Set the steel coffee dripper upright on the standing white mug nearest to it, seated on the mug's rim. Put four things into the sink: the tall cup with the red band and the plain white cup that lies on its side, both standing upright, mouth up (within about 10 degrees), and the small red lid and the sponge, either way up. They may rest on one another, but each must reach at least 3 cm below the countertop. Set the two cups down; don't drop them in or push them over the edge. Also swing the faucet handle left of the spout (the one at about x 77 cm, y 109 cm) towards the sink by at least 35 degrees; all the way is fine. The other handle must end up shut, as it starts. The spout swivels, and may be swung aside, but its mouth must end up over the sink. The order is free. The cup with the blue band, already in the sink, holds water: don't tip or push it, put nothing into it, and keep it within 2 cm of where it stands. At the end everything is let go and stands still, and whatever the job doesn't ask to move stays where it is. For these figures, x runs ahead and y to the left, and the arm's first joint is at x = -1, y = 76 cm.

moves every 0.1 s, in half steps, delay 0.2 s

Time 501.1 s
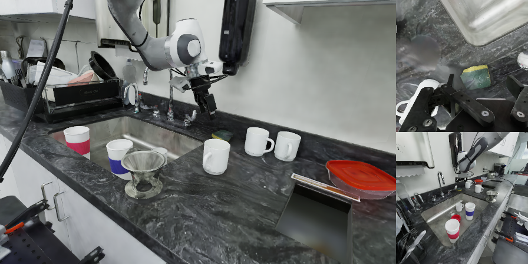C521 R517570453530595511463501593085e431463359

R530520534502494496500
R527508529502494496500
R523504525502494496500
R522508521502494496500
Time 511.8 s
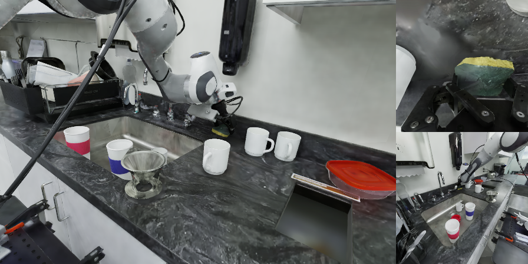C521 R535583463538587531432504573073e445479363

R498508498
R502504502
R505502505
R505500507
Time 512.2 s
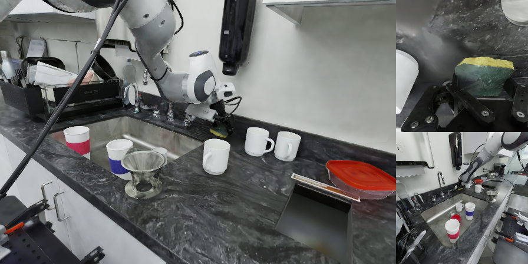C521 R534584462537588530432504573073e445477363

R505500507
R505500505
R505502505
R505502505
R505502505
R503502504
R503502504
R503502504
R503502504
R504504502
R502504502
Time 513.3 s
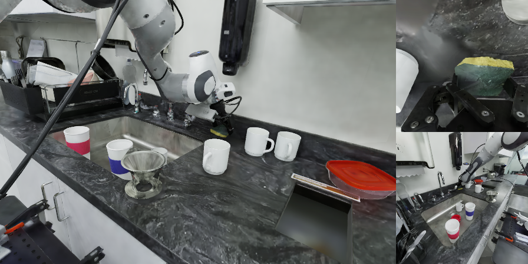C521 R534583462538588530432504573073e445477363

hold
hold
hold
hold
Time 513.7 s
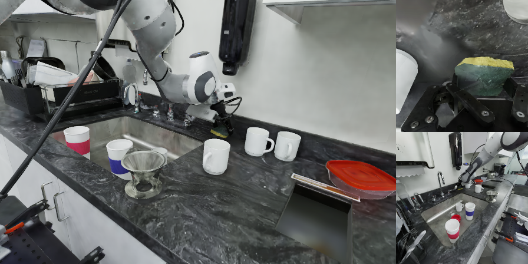C521 R535584462538588530432504573073e445478363

hold
R496494485500496502490
R492490471500492502490
R469482440497482506490
R443476410497474508490
R391478402495464509490
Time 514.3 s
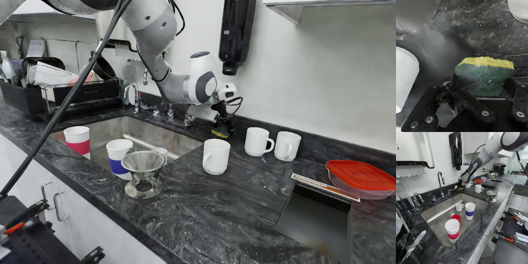C521 R536584461537587531429505571073e446476361

R347482404491458509490
R305498432487454506490
R282510453485454504490
R277522476484456502490
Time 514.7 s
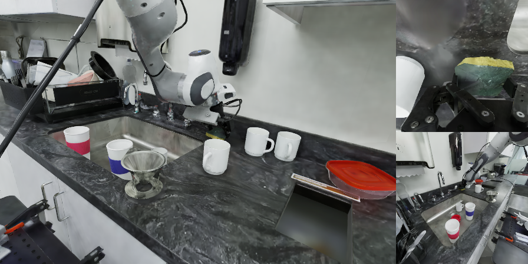C521 R523584451528589535417504556073e445468353

R286528490484458500490
R296532503484460500490
R305536512484462500490
R316538522484462498490
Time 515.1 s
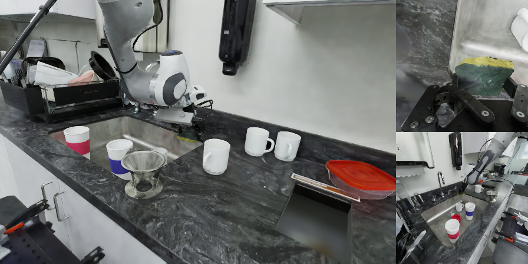C521 R491590453519592533407506536073e437462353

R323540529484464498490
R332546536484466500490
R338554542482468500490
R345562549482468502490
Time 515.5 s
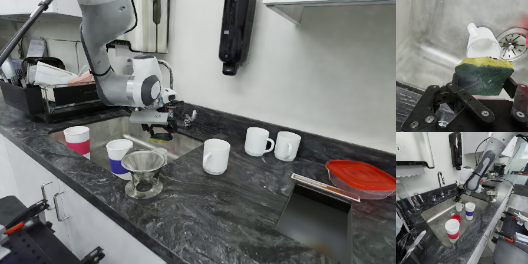C521 R463596460512594531401508514073e430463359

R349566562482468502490
R356572573482466502490
R361578580483464504490
R382582576485466504490
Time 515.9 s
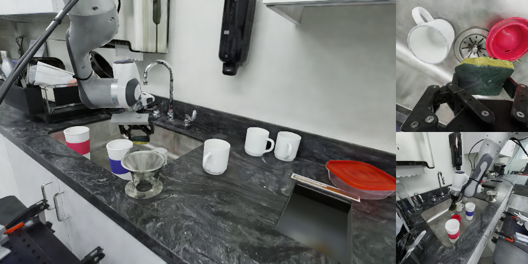C521 R438605468506597525400507495073e425468367

R402584573485470504490
R441582551490480503490
R468576534492486501490
R488564519494492499490
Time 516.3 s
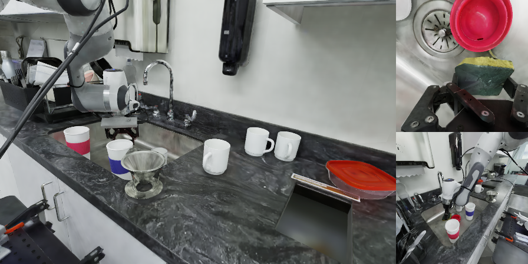C521 R421617478500598520402504480073e423479376

R497550510496496500490
R499528506
R500510504
R498500502498496498514
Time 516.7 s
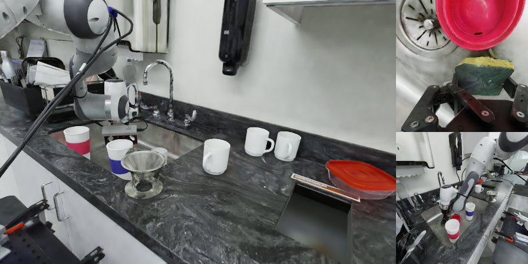C521 R419626480498598518403503477073e423487381

R498498500498496498511
R496500498496498498512
R497500496496498498507
R497500496
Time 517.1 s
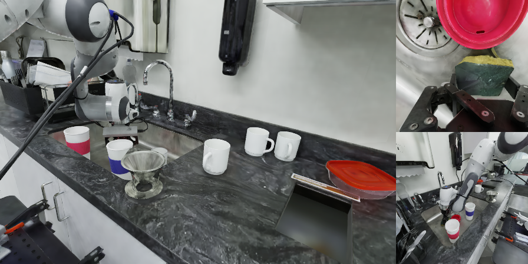C521 R420626481498598519403503477085e424488381

R497500496
hold
hold
hold
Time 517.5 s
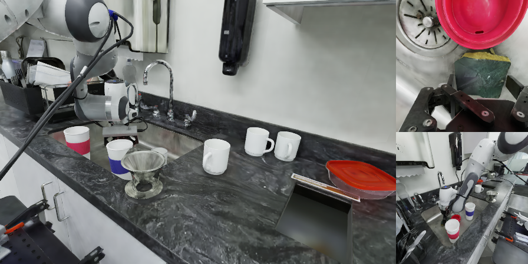C521 R419626480499598518403503476084e423488381

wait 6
R500482496
R501466494
R503428478
R503396462498498502500
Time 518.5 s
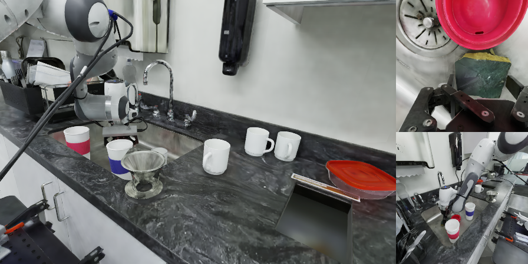C521 R419625481499598517403504476084e423486380

R506370416491494505500
R513356377485488508500
R528358340480482512500
R538364321480478514500
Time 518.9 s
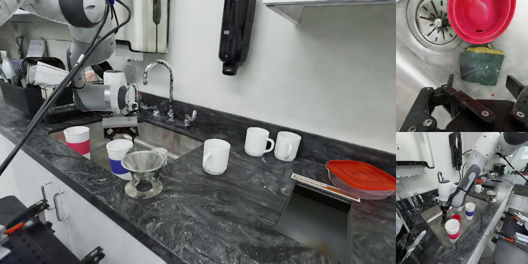C521 R421614478500599516403504475084e424479376

R549378313480476516460
R555388313480474516460
R563396318480474518460
R568400325480474518467
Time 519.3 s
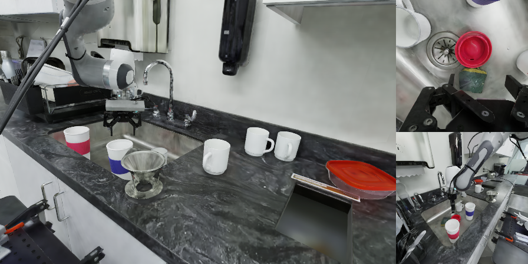C521 R430593454492600503406493465073e427460357

R575404334482474518476
R580408343483472520485
R585414351485472522493
R588418358487474523500
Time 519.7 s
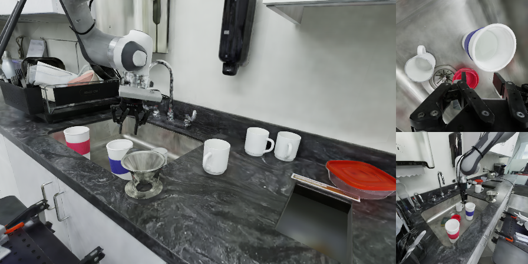C521 R444578430483598489412480456040e425450342

R595426367487474525500
R602428376489474527500
R609434384488474529500
R616438389488474531500
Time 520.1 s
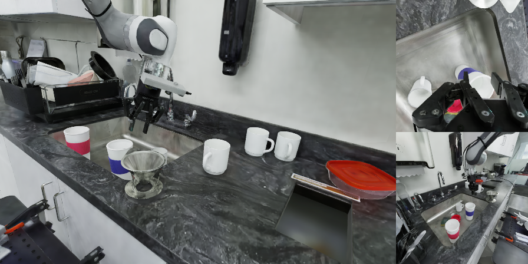C521 R459567408475594476421466449040e423446334

R613454397490474529500
R610468409492476529500
R583498428495480526500
R559520443497482524500
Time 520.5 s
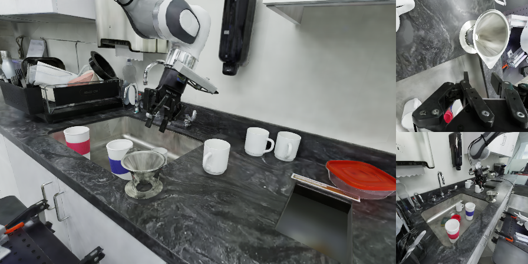C521 R477557389468588465431453445040e427447331

R524538467500488518500
R500544482502490512500
R493532495505492509500
R494520501505494505500
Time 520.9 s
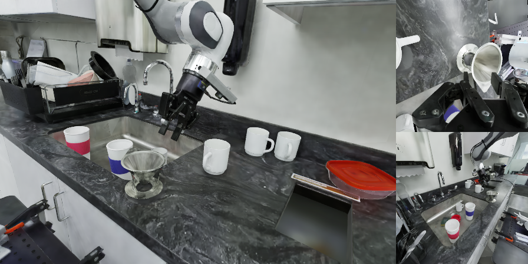C521 R484561380462584460438445444040e433450331

R498512504508494503500
R500508504508494503500
R500508504508494503500
R500508504508494503500
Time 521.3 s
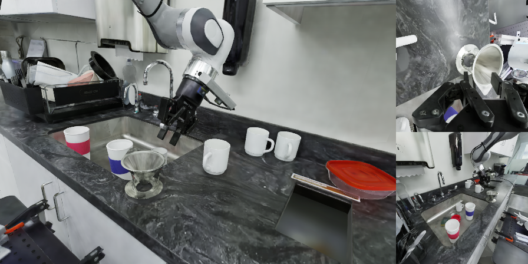C521 R483562380462583460439444444040e435450332

R500508504506496501500
R500508504
R498506504
hold
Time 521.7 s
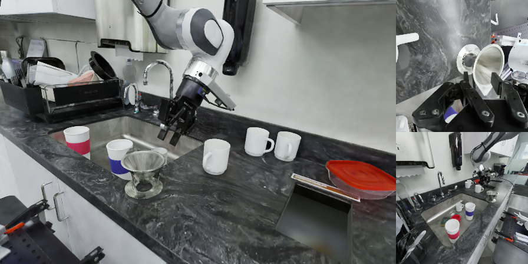C521 R483563380462584460441445441040e435450331

hold
hold
hold
hold
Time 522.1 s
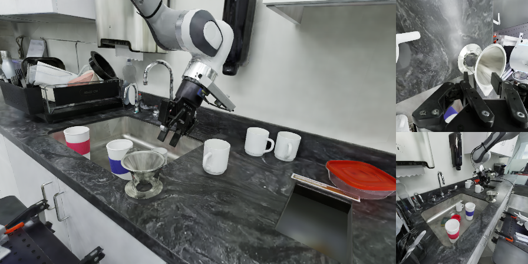C521 R483563380462584461441446440040e435450331

R491512495
R483528490
R472550478
R466566468
R468560468
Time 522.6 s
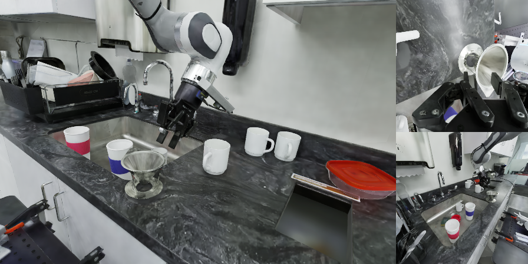C521 R482567379462584461441446440040e435450331

R473548471
R484526480
R495510489
R501500494498502498460
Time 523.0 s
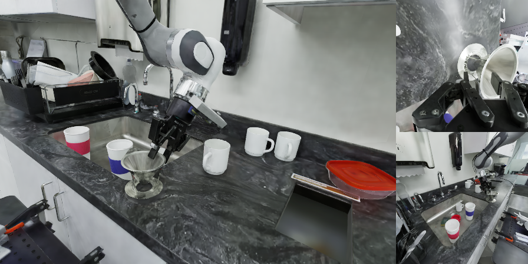C521 R477575376461584461442445440040e435450331

R503496494498502498460
R503494494498502498462
R503494494498502498471
R502496496498502498480
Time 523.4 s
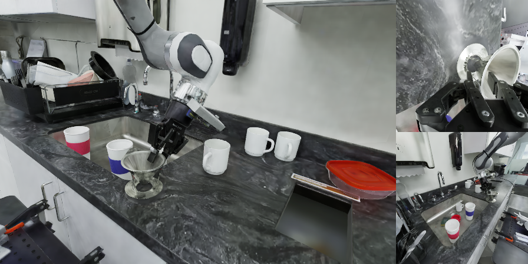C521 R477576375461584462442445440020e435450331

R500496496498502498488
R500498498498500500495
R498498500498500500495
R500500502498500500495
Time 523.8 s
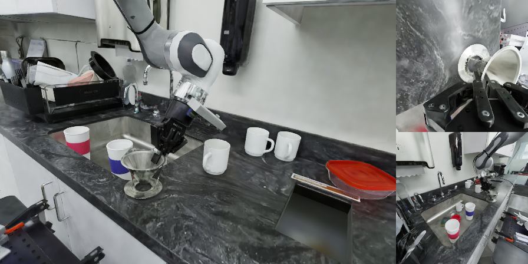C521 R477576375461584462441446440005e435450330

R498498502
R498498502
R500498500
R500498500
R500482500
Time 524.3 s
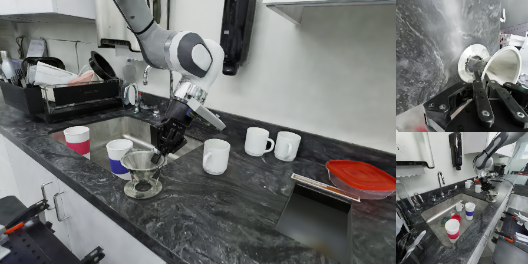C521 R477576375462584461441446440005e434450330

R500466498
R500454498
R500446500
R498458504
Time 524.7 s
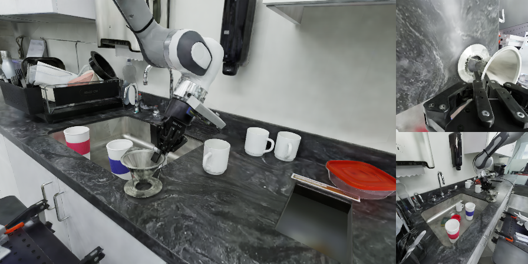C521 R477574374462584461441446441005e433449330

R497472506
R495486505
R495494505503500506495
R495496505503500506495
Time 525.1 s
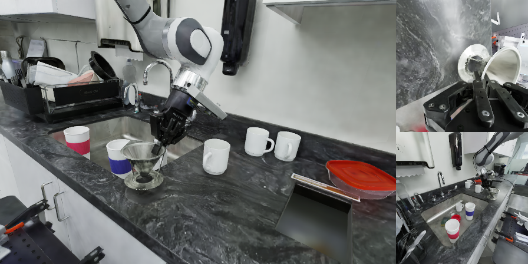C521 R478569374464584460439446441005e430448329

R496496503503500506495
R498496504
R502496502
R504498502
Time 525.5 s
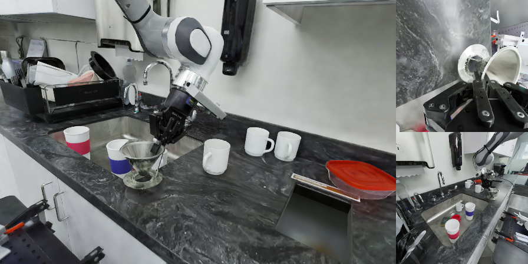C521 R477568375462584461440446441005e430448329

hold
hold
hold
hold
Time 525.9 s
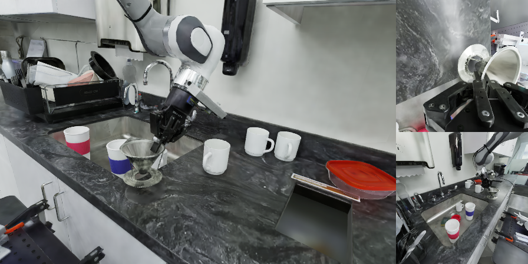C521 R477568375462584461441446440005e430448329

hold
hold
hold
hold
hold
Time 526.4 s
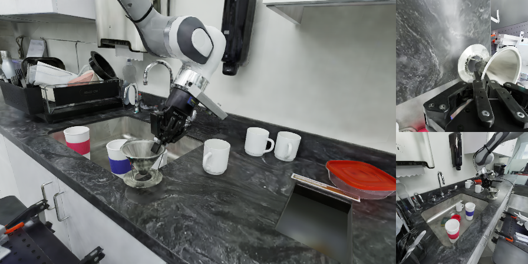C521 R477568375461584462441445441005e431448329

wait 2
R503492504502494498495
R509484509504486497495
R524466519509470495495
R537448527511456491495
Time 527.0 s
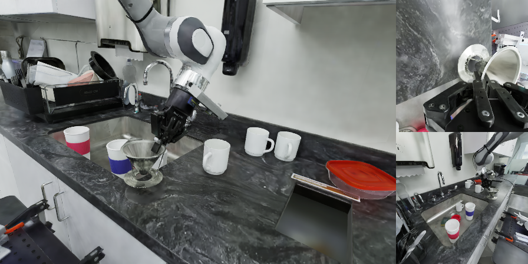C521 R477568376462584462442446439005e430448330

R552430535514438488495
R562416540514428486495
R569414547510420485495
R573416549508414487495
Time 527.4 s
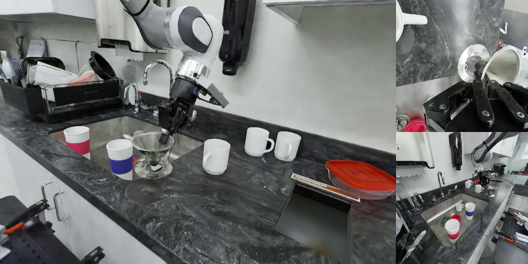C521 R484560382474588461459453422005e429447330

R574426553503412488495
R577436558499412488495
R581446560495410489495
R586456567491410491495
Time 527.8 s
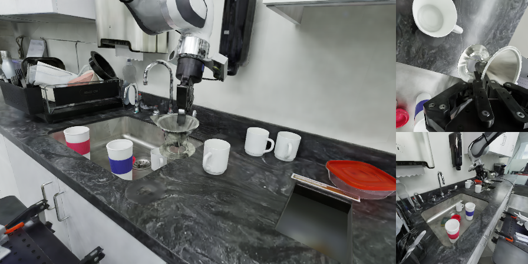C521 R493550389493591459489458410005e426446331

R586474571489414491495
R585488575487418492495
R573512565487432494495
R559526558488444497495
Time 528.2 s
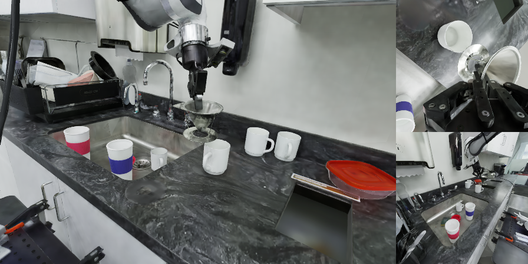C521 R506542397518588457530453417005e427448333

R541538543492462497495
R526544533496476498495
R515532526500486496495
R511518522500490496495
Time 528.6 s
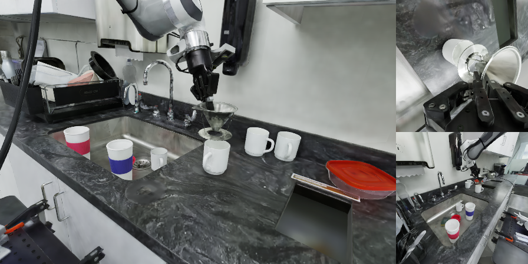C521 R513546402527586456546449428005e431450336

R508506519503490494495
R508500519503492494495
R508500519503492494495
R506500517501492494495
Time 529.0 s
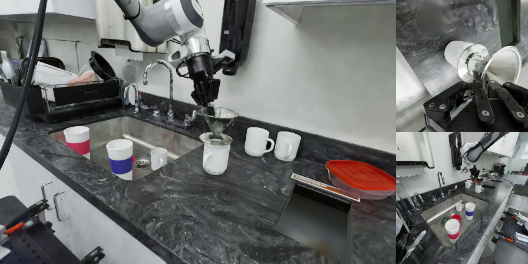C521 R513548402527586457547449428005e433451337

R504500513500494496495
R503502506
hold
R502502498
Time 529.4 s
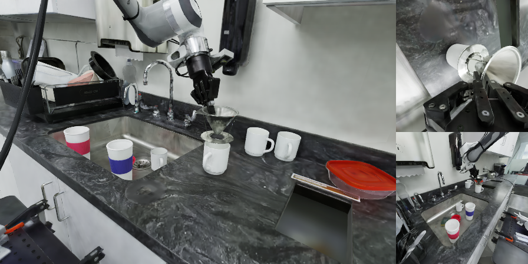C521 R514548405530586458549448429005e432451337

hold
hold
hold
hold
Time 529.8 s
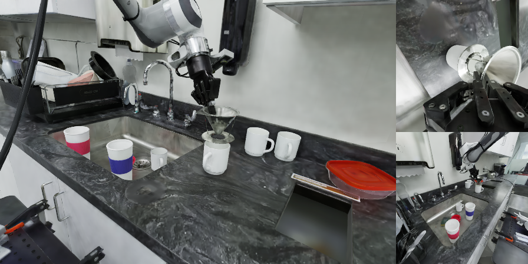C521 R514548405531586458549448430005e433451337

R498510498
R498518498
R500522498
R500526498
R500524498
R500524500
R498516500
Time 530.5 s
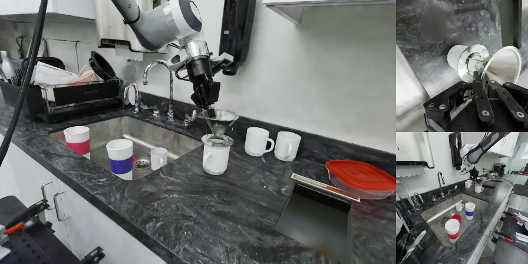C521 R514552404530586458550448430005e433452338

R498510500
hold
hold
hold
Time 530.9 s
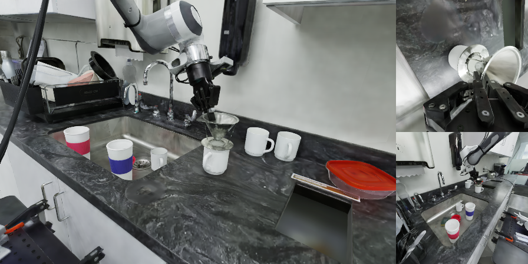C521 R514553404530586458550448431005e434452338

hold
hold
R498504500
R498504500
R496504500500500500529
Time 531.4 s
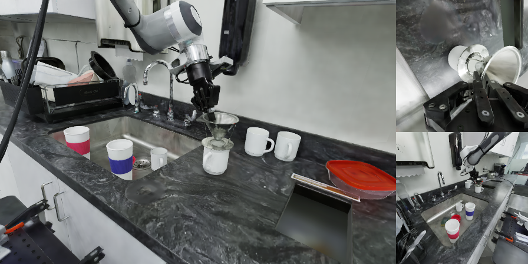C521 R514553404531585458549448430005e434452338

R498504500500500500529
R498502500500500500527
R500498500500500500519
R502494500500500500511
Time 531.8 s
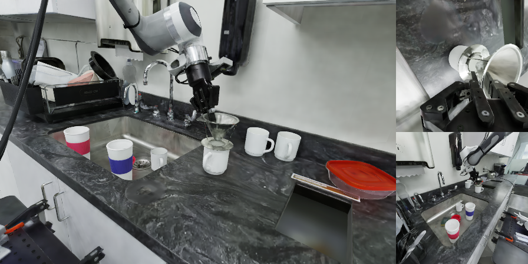C521 R514554404531585458548448430023e434452338

R502494500
R502494500
R502494500
R502494500
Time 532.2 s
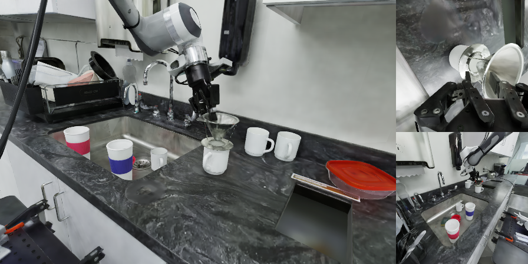C521 R514554404531585458548448429035e434452338

R502494500
R502494500
R502496500
hold
R496488503
R491478509
R484462516
